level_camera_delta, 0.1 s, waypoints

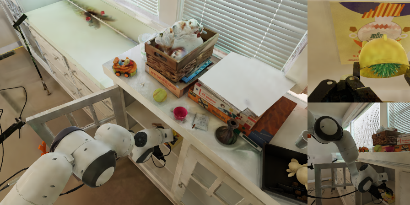R 110 1036 609, 50 70 51, -70 -1 71, 56. Camera 1081, 0 77 63, 100 0 0

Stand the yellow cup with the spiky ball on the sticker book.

R504506495499502500522
